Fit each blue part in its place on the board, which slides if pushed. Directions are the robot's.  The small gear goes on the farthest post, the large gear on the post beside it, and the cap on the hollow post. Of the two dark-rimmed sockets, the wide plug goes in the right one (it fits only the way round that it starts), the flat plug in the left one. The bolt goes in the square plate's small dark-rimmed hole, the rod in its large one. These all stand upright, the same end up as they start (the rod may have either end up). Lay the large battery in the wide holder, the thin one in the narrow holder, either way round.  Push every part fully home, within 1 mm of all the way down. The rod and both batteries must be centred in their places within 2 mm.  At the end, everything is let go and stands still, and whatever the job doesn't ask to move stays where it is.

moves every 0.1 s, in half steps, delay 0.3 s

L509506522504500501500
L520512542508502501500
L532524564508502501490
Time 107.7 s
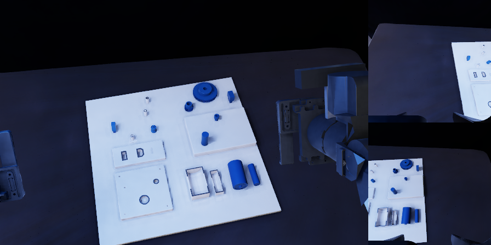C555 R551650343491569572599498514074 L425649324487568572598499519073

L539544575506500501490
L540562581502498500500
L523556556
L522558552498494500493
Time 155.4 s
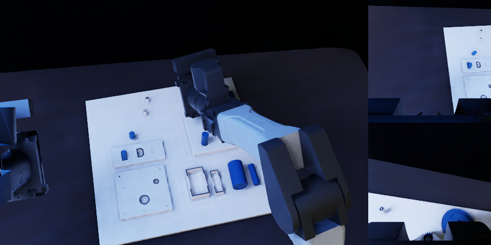C555 R502697405468552579592500538013 L436660329490578562599500517023

R404462495509486506490
R406488495508486503490
R413508498506488503490
R431512503506490503490
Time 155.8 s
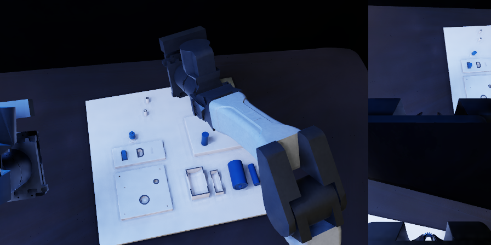C555 R491681410461541583591500542013 L436660329490578562599500517023

R460524498500494500490
R483528491496498497490
R496532489494500497490
R500528490494500497490
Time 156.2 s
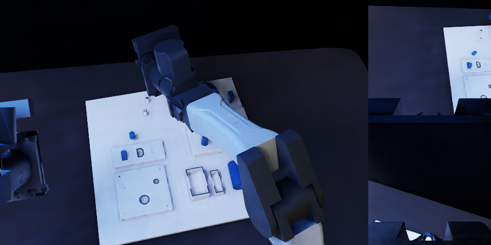C555 R478682410455537581587500549013 L436660329490578562599500517023

R500536488493500495490
R500542486491500494490
R501548484489500494490
R501550482489500494490
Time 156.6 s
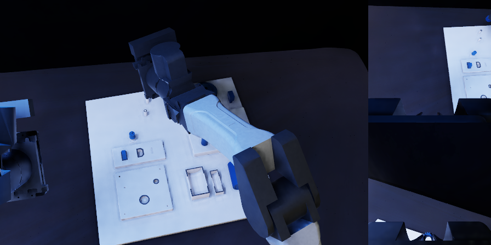C555 R477683410455538581587500549013 L436660329490578562599500517023

R501546482489500494490
R501546482491500494490
R501548482491500494490
R501548482491500494490
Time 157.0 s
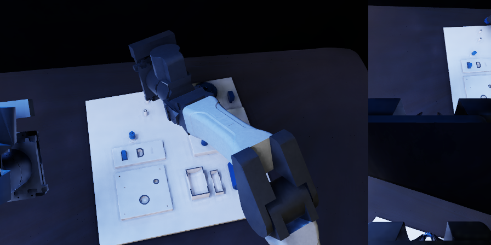C555 R477685410455539580587500549013 L436660329490578562599500517023

R501548482491500494490
R501548482491500494490
R501544482493500495490
R501542482493500495490
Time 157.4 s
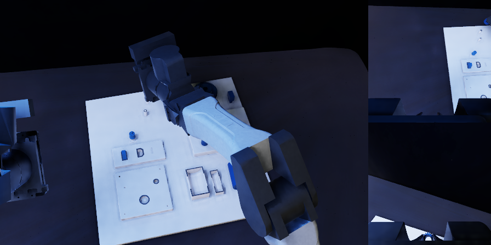C555 R477686410455540580587500549013 L436660329490578562599500517023

R501540482492500497490
R501536484494500497490
R500534486494500497490
R498526488
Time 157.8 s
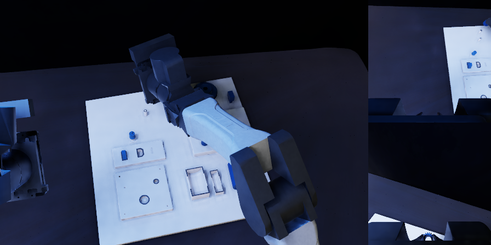C555 R477688409455541580587500549013 L436660329490578562599500517023

R497510495
hold
hold
R504496503
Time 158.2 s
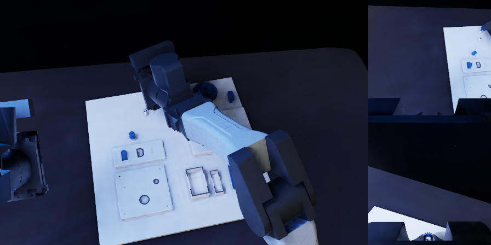C555 R477693407455544578587500550013 L436660329490578562599500517023

R504498503
hold
R502496502
R502496502
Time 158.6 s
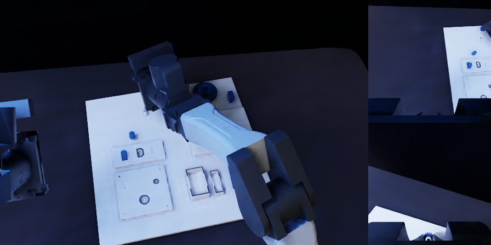C555 R477693407455543578587500550013 L436660329490578562599500517023

R502496502
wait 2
R504506503491502494490
R504512503483502491490
R504514503482504489490
R509518497483504491490
R512526490485502492490
R512530490487502494490
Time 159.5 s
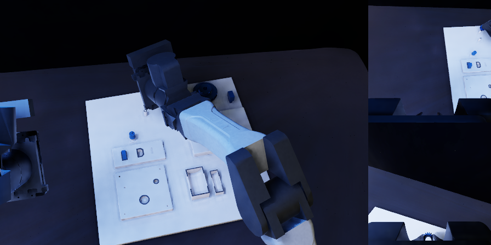C555 R476693408455544578587500550013 L436660329490578562599500517023

R509528493489502494490
R507522495491502494490
R507518497493502495490
R506512499492502497490
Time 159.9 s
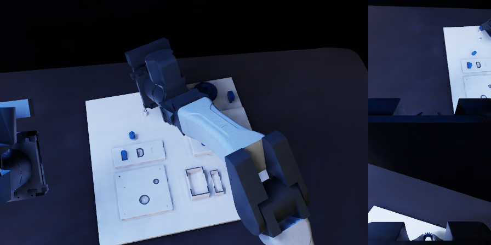C555 R476694408456548576587500550013 L436660329490578562599500517023

R506508503494502497490
R504510503494502497490
R504512501494502497490
R504512501494502497490
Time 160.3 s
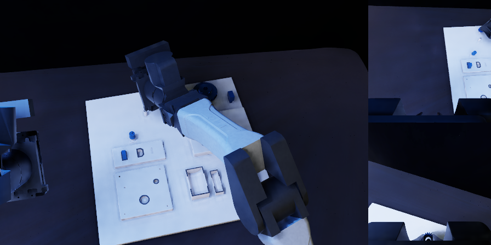C555 R476696408457549576587500550013 L436660329490578562599500517023

R504510503
R504510501
R504510501
R504512501
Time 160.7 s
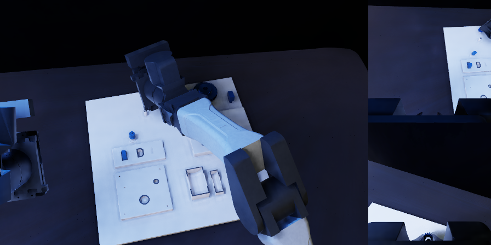C555 R476696408457550575587500550013 L436660329490578562599500517023

R504510501
R504510501
R504510501
R502510500
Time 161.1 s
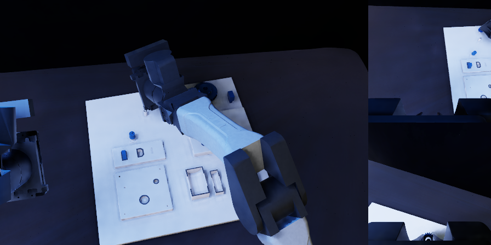C555 R476696408457551575587500550013 L436660329490578562599500517023

R502510500
R502510498
R502508498
R502508498
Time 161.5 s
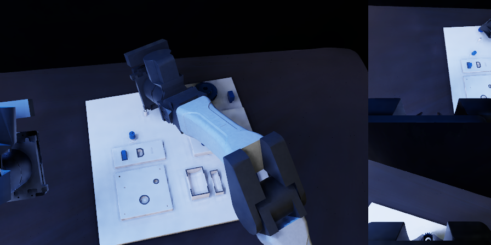C555 R476696408457551575587500550013 L436660329490578562599500517023

R502508498
R502508498
R502508498
R502508498
R503508496
R503508494
R505508493
R508508491
R507510493
R503502496
R500492498
R498488498
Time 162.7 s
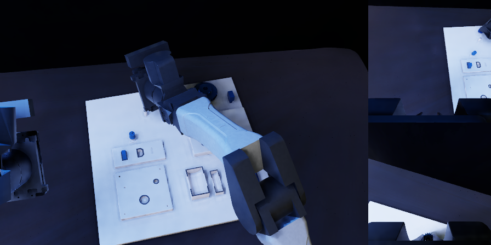C555 R477698408458552574587500549013 L436660329490578562599500517023

R498484498
R498482498
R500482498
R500482498
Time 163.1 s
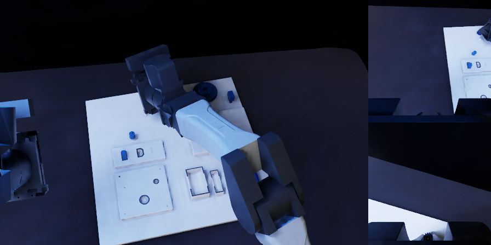C555 R477700408458552574587500549013 L436660329490578562599500517023

R500482498
R500482498
R500482498
R500482498
R500482498
R500484498
R500484498
R500484498
R500484498
R500484498
R498486498
R500486500
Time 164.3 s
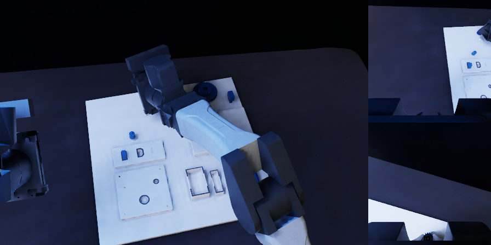C555 R477700408458552574587500549012 L436660329490578562599500517023

R500486498
R500486500
R498488498
R500488498
R500490500
R500492500
hold
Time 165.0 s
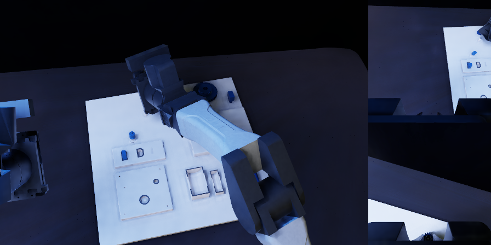C555 R477699408458552574587500549012 L436660329490578562599500517023

hold
hold
R498500502
R497500504
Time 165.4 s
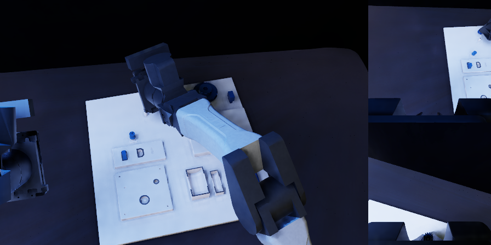C555 R477698408458552574587500549012 L436660329490578562599500517023

R497500504
R497502504
R497502504
R497504504
R497504504
R497506504
R497514504
R497520504
R497518504
R497518504
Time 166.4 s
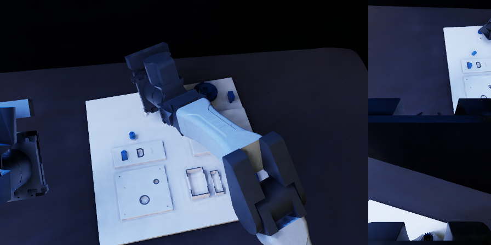C555 R477698408458552574587500549012 L436660329490578562599500517023

R497518504
R497520504
R497520504
R497518504
R497518504
R497518504
R499518504
R497516504
R497516504
R497514504
R499506504
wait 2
R500496502
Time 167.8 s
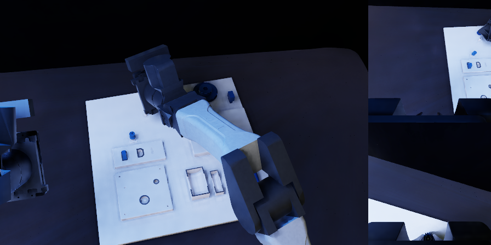C555 R477700408458553574587500549012 L436660329490578562599500517023

R502492500
R502492500502500500516
R500492500502500500516
R500492500502500500515
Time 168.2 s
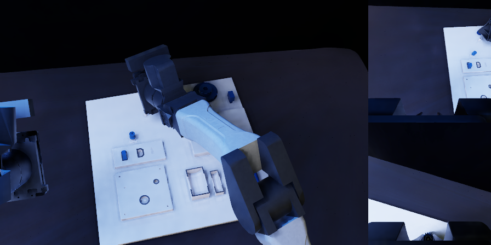C555 R477700408458552574587500549012 L436660329490578562599500517023

R500492500
R500492500
R500492500
R500492500
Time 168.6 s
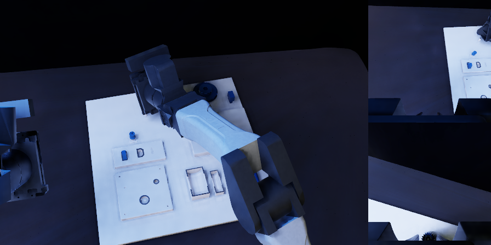C555 R477700408458552574587500549027 L436660329490578562599500517023

R500494500
R499446504505500505500
R496396510509500506500
R523384510507504505505
R547372512507508505505
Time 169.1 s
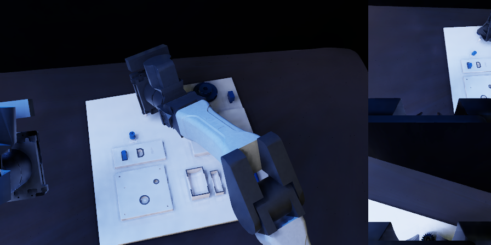C555 R476700408458552575587500549027 L436660329490578562599500517023

R555380511506510503500
R577392514506514503505
R589420510502514500506
R594444505498514500500
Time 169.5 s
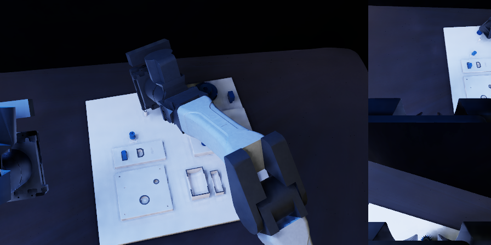C555 R477696409458551575587500549032 L436660329490578562599500517023

R598452506496516499505
R596446505496516499505
R594436505498514500500
R591436511500514500500
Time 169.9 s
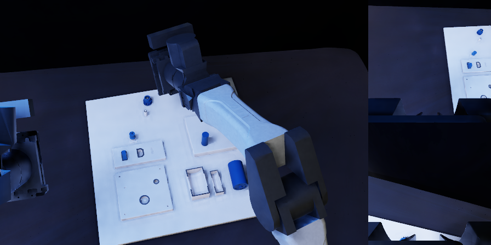C555 R491686413464549580591500542038 L436660329490578562599500517023

R591444515500514500500
R571456509498510500500
R545486497492506497505
R518504487490502496505
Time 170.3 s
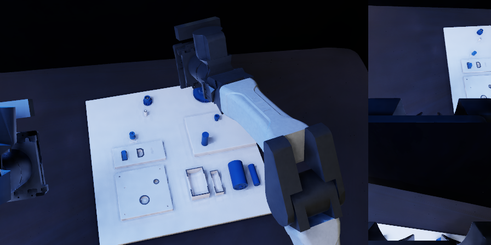C555 R505684417471549582594500533042 L436660329490578562599500517023

R507516483488500496500
R503516482488498496500
R503528480486498496500
R503538480485498495500
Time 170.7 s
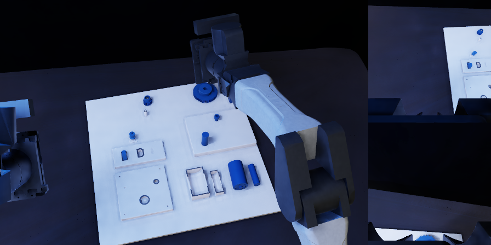C555 R514684419476550583596500528047 L436660329490578562599500517023

R503544480485498495500
R505548479483498495500
R505554479483498495500
R503552478483498495500
R502554478483498495500
R503556478485498495500
R503554480485498495500
R503550480486498496500
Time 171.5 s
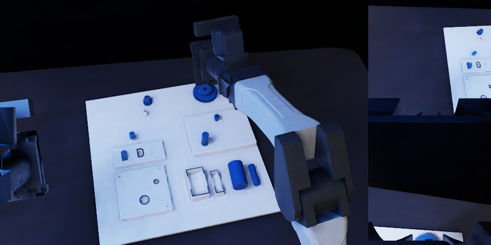C555 R514686419476551582596500528047 L436660329490578562599500517023

R501540484488498496500
R500532486490498496500
R502526490492498497500
R502524490492498497500
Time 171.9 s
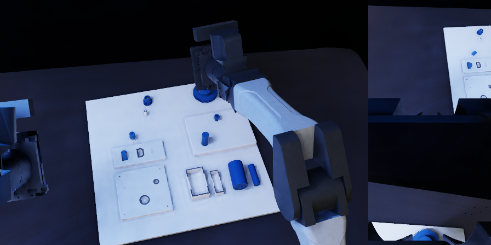C555 R514690418476553581596500528047 L436660329490578562599500517023

R502524490492498497500
R502524490492498497500
R502524490492498497500
R502520490492498499500
R502514490494500499500
R499508492
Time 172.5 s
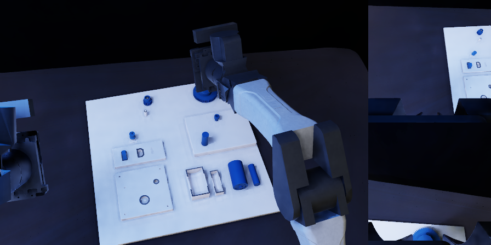C555 R514691417476554580596500528047 L436660329490578562599500517023

R499504494
hold
hold
hold
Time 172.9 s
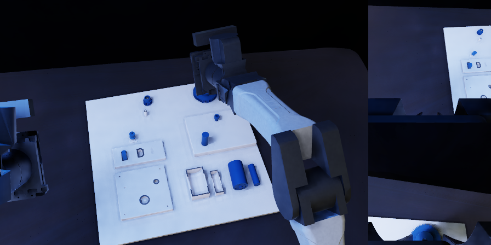C555 R514694417477556579596499529047 L436660329490578562599500517023

hold
R494506499
R492514499500498500500
R490516498
R486516502
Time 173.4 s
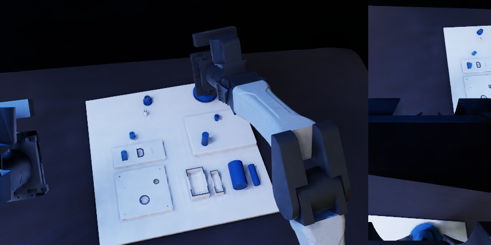C555 R515694416477557579596499529047 L436660329490578562599500517023

R485514504
R485514506
R485514506506496503500
R485512508506496503500
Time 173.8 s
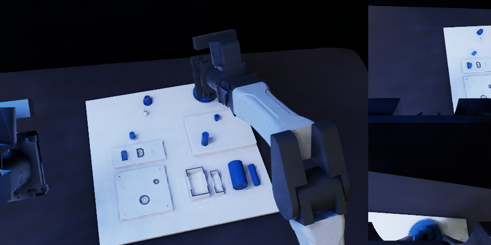C555 R515696415477559578596499529047 L436660329490578562599500517023

R486504512508498503500
R485494516510498504500
R485494516510498504500
R486494514510498504500
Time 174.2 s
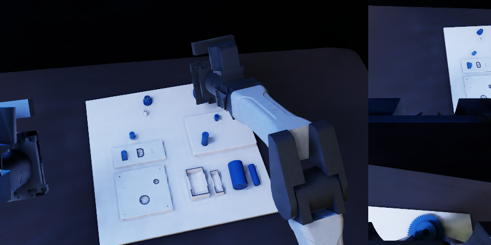C555 R515700414477561576596500529047 L436660329490578562599500517023

R486494514510498504500
R488494514510498504500
R488494512508498503500
R491496509
R493496505
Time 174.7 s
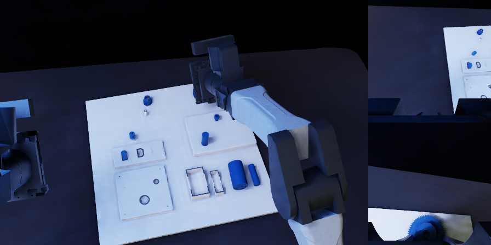C555 R514700415477560577596500529047 L436660329490578562599500517023

R498496502
R500496502
hold
hold
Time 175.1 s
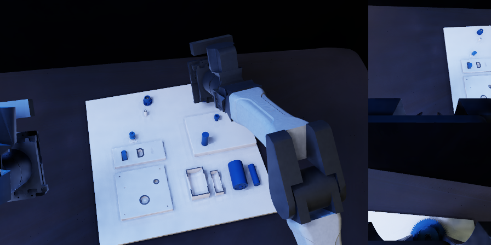C555 R513700416475557578595500530047 L436660329490578562599500517023

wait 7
R502498500500500500460
R500498500500500500460
R502498500500500500468
R502496500500502500472
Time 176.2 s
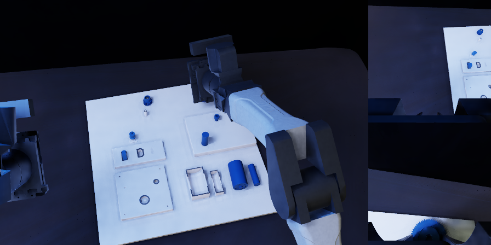C555 R513700416475557578595500530040 L436660329490578562599500517023

R502498500500502500472
R502498500500502500472
hold
hold
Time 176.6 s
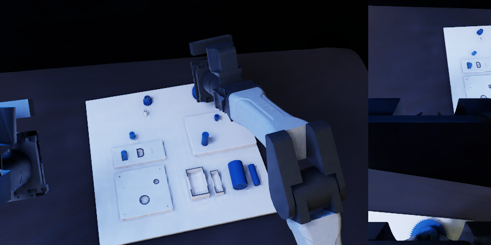C555 R512700416475557578595500531030 L436660329490578562599500517023

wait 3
R497448506506500501490
R494400511512500504490
R468384497514494504490
R442372481517490507490
R421382461517486507490
R407398451517482507490
R407422447515482506490
R440442468513488506490
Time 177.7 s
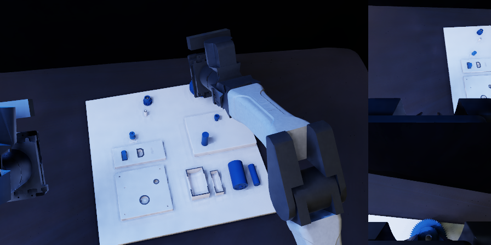C555 R509694415473555579595500533030 L436660329490578562599500517023

R448444473515490506490
R443434475517490509490
R430422471521488509490
R443416479520490511490
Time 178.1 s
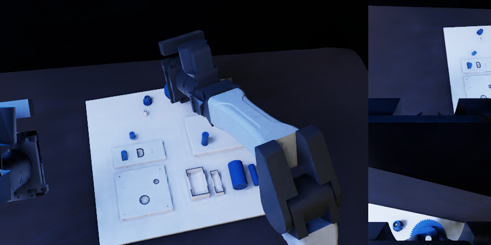C555 R494689407464553577591500542030 L436660329490578562599500517023

R429406476526488514490
R425402478528488515490
R430406483528488515490
R452438484518492511490
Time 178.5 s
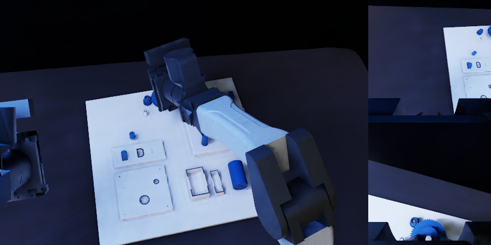C555 R486690402460552575588500547030 L436660329490578562599500517023

R476466486511496506490
R498486489504500503490
R503482494
R504484499504500503490
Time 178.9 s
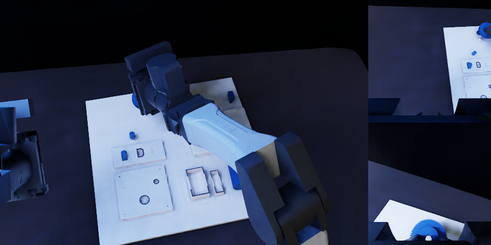C555 R476687399453546575585500553030 L436660329490578562599500517023

R505490497502500500490
R505496497
R503502494500500500490
R505506495498500498490
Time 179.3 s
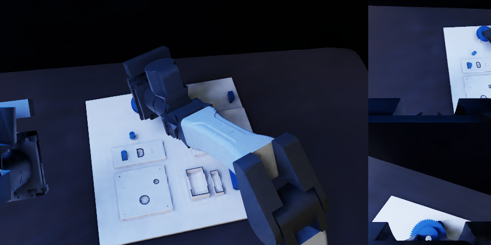C555 R476689397453548574585500553030 L436660329490578562599500517023

R505502497
R505506497
R505512497
R505516497
R505518497
R502518498
R502514498
R502512500
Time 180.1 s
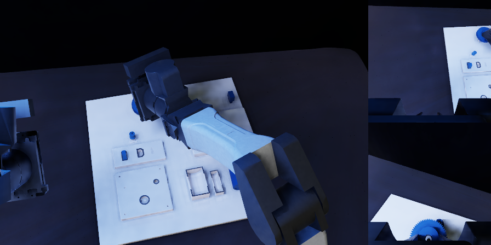C555 R476690397454548574585500553030 L436660329490578562599500517023

R502512500
R502512498
R502512498
R502510500
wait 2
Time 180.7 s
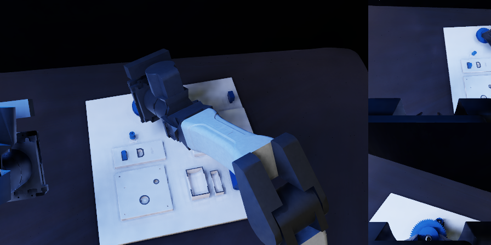C555 R477691397454549574585500553030 L436660329490578562599500517023

R500496502
hold
hold
hold
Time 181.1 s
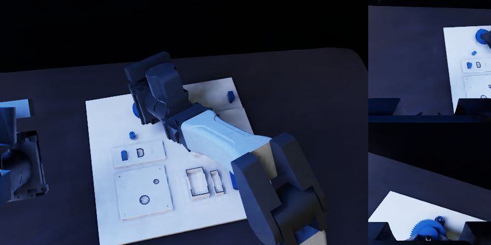C555 R477692396454549574585500553030 L436660329490578562599500517023

R500502500
R500506500
R500510500
R502516500
R502520498
R502522498
R500520498
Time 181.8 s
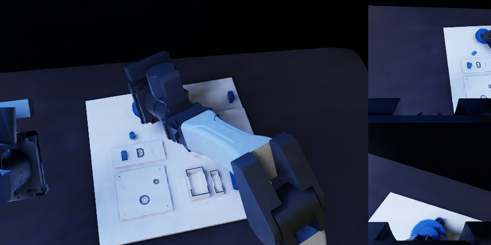C555 R476692397453548574585500553030 L436660329490578562599500517023

R500516500
R500512502
R500510502
R498508502
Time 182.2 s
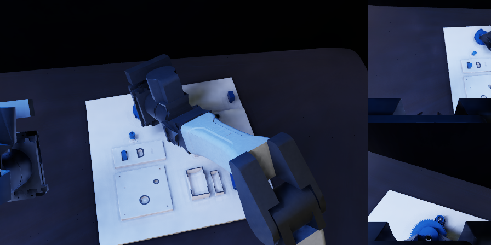C555 R476695397453548574585500553030 L436660329490578562599500517023

R497508504
R497508504
R500506502
R500504502
